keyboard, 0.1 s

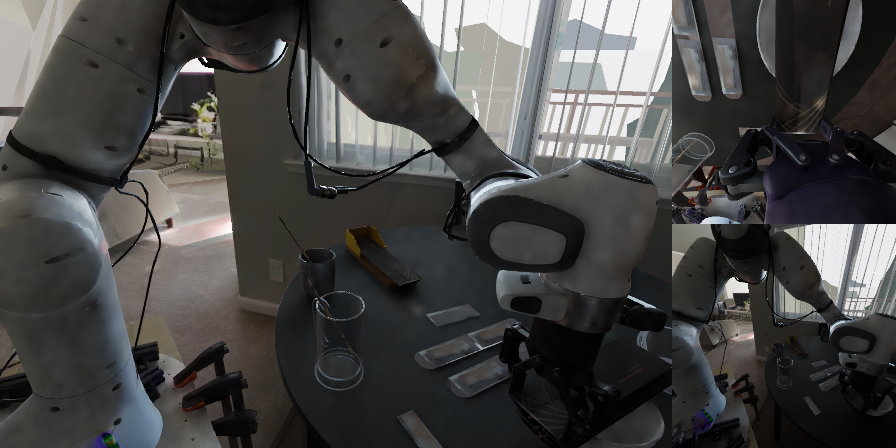R 284 446 389, -1 100 1, 46 2 -89, 78. Camera 562, 0 39 92, 100 -1 0

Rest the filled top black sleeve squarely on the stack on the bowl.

> x40
